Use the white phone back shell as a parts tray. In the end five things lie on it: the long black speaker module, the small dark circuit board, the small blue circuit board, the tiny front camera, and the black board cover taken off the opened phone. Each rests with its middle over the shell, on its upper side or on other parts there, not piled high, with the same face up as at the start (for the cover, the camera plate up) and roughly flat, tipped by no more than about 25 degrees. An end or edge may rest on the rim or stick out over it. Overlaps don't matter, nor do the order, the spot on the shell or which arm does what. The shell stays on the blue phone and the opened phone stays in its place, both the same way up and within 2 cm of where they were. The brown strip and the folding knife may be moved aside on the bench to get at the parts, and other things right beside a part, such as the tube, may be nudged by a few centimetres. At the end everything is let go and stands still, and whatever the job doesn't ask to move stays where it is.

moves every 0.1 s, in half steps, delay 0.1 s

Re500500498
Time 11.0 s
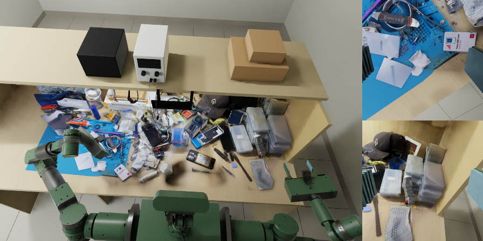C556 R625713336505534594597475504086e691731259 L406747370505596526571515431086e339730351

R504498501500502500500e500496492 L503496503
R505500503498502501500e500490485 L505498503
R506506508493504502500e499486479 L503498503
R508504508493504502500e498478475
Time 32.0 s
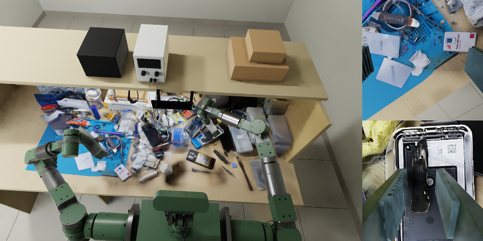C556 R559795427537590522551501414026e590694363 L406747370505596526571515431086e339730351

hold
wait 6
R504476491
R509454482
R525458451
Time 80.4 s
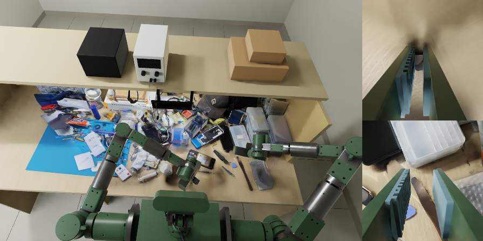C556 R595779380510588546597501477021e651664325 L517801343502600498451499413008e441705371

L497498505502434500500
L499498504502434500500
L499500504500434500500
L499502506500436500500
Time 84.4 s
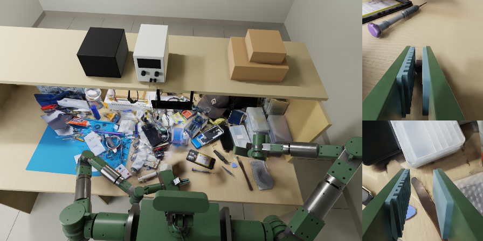C556 R595779380510588546597501477021e651664325 L517799345584544532535501406007e384762366

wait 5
L500488500497500505500
L500478500495500513500
L504470501493500519500
L506468501493500521500
L510470502496502517500
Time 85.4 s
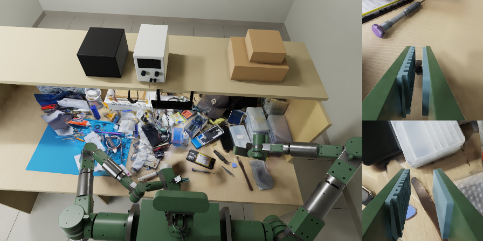C556 R595779380510588546597501477021e651664325 L516796346578555530536500407007e390750372

L510476502497502514500
L505486503526524519500e531424516
L502496500557550527500
L500498500565556529500
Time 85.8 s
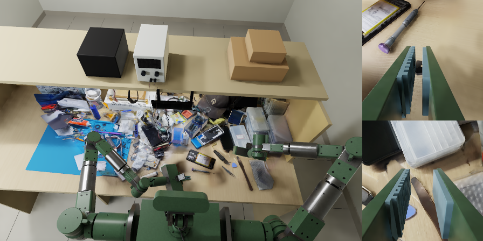C556 R595779380510588546597501477021e651664325 L518791347573562528528510405007e398735376

L500498502565556527500
L500498502563556526500e538410497
L500498500563556526500e541412492
L502498500563558526500
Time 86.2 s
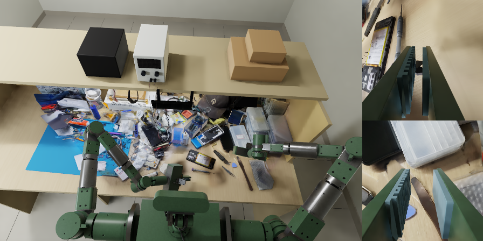C556 R595779380510588546597501477021e651664325 L517791347572564528475561425007e408710377

L502498500563558528500
L500498500563558526500
L500498500563560526500e551422470
L500500500563560526500e552426464
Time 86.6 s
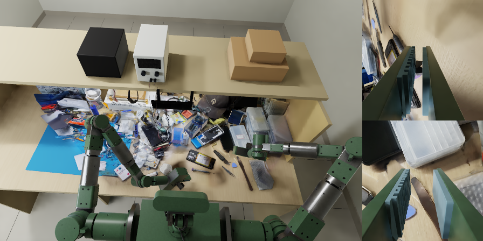C556 R595779380510588546597501477021e651664325 L518791347570566527437575480007e420690372

L500498500562558526500
L500502500561560528500
L501504502562560526500
L500508502562560526500e559456455
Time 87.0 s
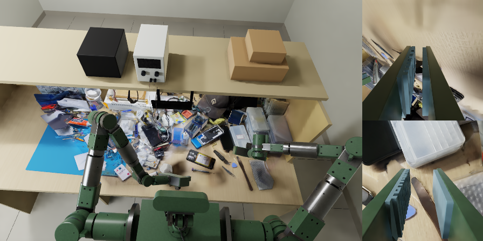C556 R595779380510588546597501477021e651664325 L518791347569567526429555545007e433674362

L498510500561562528500e557462453
L500510500560562525500
L500510502560562525500
L500520500533534515500
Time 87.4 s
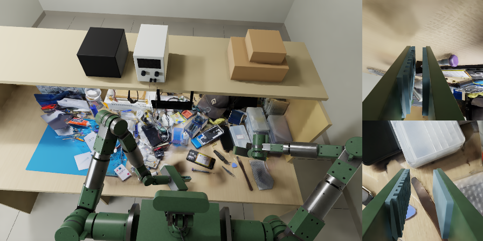C556 R595779380510588546597501477021e651664325 L518793347568569526451516586007e445666353

L500528500507506504500e502534525
L499526498e483542541
L500522498
L500512500
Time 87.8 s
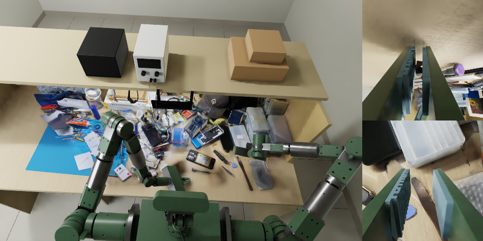C556 R595779380510588546597501477021e651664325 L517799346567570526465500594007e449670353

hold
hold
hold
L500502500499500504500
L500504500498500510500
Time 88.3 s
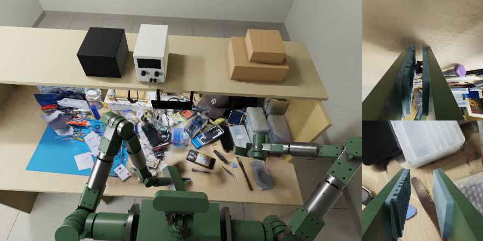C556 R595779380510588546597501477021e651664325 L518799347567570526464500593007e449671354

hold
Le487504509
L500500498498500500510e486508513
L500500498498500500510
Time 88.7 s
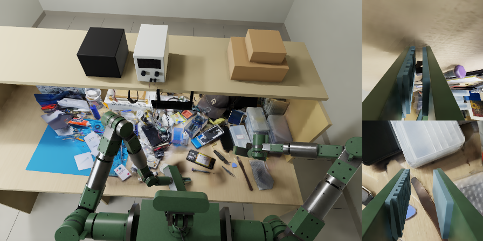C556 R595779380510588546597501477021e651664325 L518799347564572525465499594010e449670353

hold
hold
hold
hold
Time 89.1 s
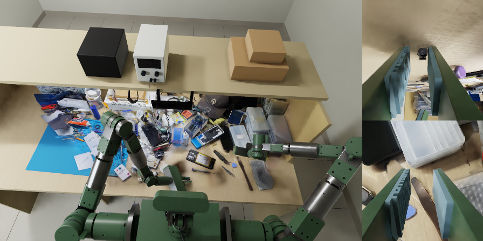C556 R595779380510588546597501477021e651664325 L518800347565572525464500593017e449670354

hold
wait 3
L500496502500500500505
L499492504500500500505
L499478504
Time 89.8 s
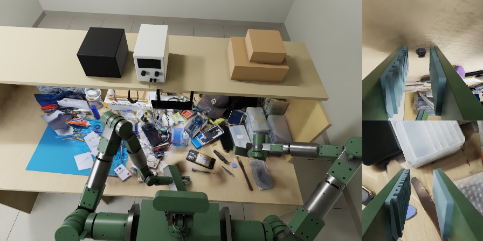C556 R595779380510588546597501477021e651664325 L518799347564573525464499593021e448669354

L500462502e463474499
L500460500472468489500e433494527
L500464502442434477500
L500480502436428476500
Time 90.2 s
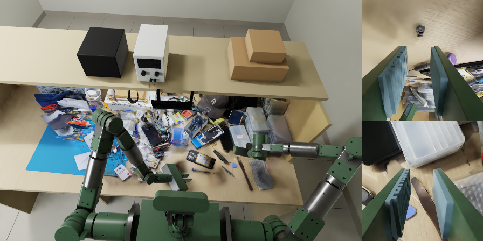C556 R595779380510588546597501477021e651664325 L517792348564573525449515585021e439668356

L500496500436428476500
L500504500436428476500
L500504500436428476500
L500504500434428475500e436596550
